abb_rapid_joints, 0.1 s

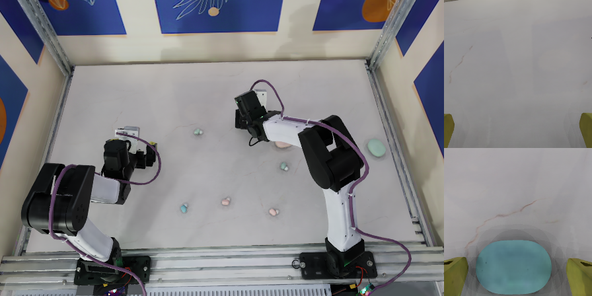R joints 30 120 76 -8 24 26, 479 -111 36, 69 -6 -72, -8 -100 1, 75. L joints -5 93 20 46 -3 5, 378 280 53, 89 -3 -46, -8 -99 -9, 93. Camera -179 -1 959, 51 0 -86, -2 -100 -2
T_ROB_R: MoveAbsJ [30.1,120.2,76.4,-8.0,23.7,26.0], vmax, fine, tool0;
T_ROB_R: g_MoveTo 75.3;
T_ROB_L: MoveAbsJ [-5.4,92.7,19.7,45.7,-3.5,5.0], vmax, fine, tool0;
T_ROB_L: g_MoveTo 92.8;

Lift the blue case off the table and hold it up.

T_ROB_R: MoveAbsJ [30.0,121.4,76.7,-6.6,23.3,25.4], vmax, fine, tool0;
T_ROB_R: g_MoveTo 74.3;
